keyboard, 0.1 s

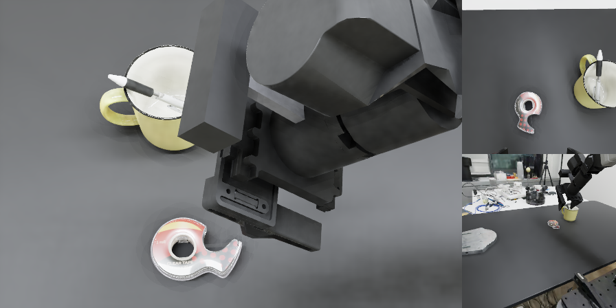R 26 418 179, -62 78 8, 12 0 99, 73. Camera 557, 0 89 45, 100 0 0

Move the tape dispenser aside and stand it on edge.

> a6 f4
